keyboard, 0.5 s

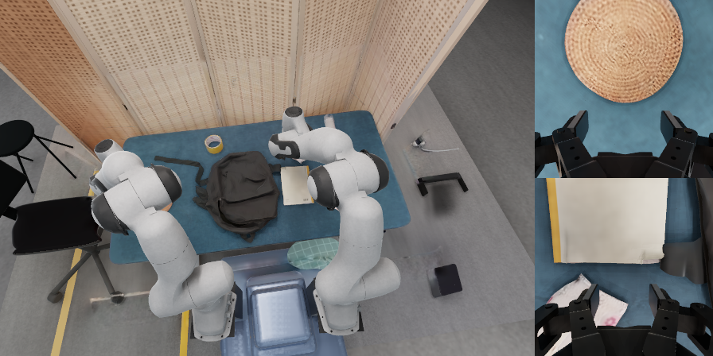R 85 1144 742, 1 100 1, -100 1 -7, 50. L -625 1137 580, -2 100 -1, -59 -2 -81, 71. Camera 1225, -2 88 48, 100 2 0

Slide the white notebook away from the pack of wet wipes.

L> a14 f7 w6 e1
